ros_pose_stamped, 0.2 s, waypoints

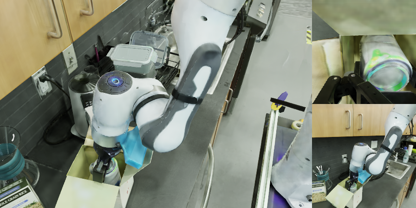R 529 191 137, 19 4 -98, -14 99 1, 72. Camera 241 528 801, 26 -67 -69, -93 -36 0
pose: {position: {x: 0.5294, y: 0.1913, z: 0.1375}, orientation: {x: -0.069, y: 0.993, z: 0.012, w: 0.094}}
gripper: {position: 0.0721}

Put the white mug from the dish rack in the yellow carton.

pose: {position: {x: 0.5355, y: 0.1940, z: 0.1242}, orientation: {x: -0.067, y: 0.994, z: 0.008, w: 0.088}}
gripper: {position: 0.0321}
